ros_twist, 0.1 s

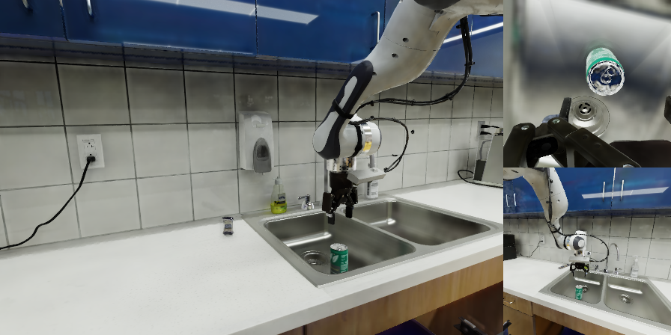R 575 -126 67, 0 0 -100, -20 98 0, 87. Camera -40 431 367, 92 -37 -14, -38 -92 -3

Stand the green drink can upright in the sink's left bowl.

finished: true
